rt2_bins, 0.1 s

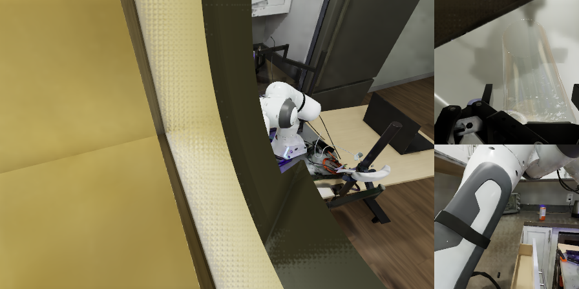R 504 589 114, 11 36 -93, -96 29 0, 88. Camera 581 812 1088, -15 -69 -71, -98 21 0

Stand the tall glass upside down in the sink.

0 128 127 137 128 128 128 0
